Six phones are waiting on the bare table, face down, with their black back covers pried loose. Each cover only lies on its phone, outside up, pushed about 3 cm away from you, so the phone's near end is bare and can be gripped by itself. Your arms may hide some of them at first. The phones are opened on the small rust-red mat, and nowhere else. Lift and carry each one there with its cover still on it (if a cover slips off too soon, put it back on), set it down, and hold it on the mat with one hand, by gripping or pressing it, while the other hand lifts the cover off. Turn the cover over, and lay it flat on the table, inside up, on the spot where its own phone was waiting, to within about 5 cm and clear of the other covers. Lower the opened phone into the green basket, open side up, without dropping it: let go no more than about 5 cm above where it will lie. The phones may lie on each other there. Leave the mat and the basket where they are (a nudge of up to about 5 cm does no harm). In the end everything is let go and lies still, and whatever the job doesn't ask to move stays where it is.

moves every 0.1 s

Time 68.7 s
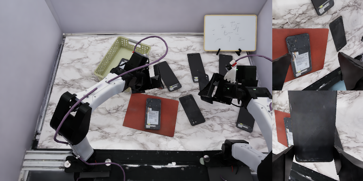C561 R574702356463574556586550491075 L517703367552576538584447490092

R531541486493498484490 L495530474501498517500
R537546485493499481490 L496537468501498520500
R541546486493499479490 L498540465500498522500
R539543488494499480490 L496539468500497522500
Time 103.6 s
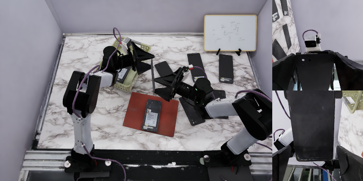C561 R515685362414499551500600501092 L515684394595498530499400497075

R496499499
R497499499
R496499498
R497499498
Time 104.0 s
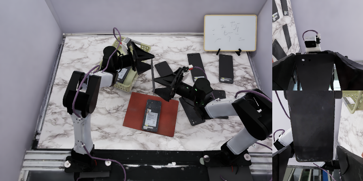C561 R515685362414499552500600501092 L515684394595498530499400497075

R497499499
hold
hold
hold
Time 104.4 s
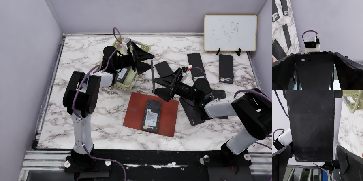C561 R515685362414499551500600502092 L515684394595498530499400497075

hold
R500499500502500500469
R500499500502500500469
R500499500502500500478
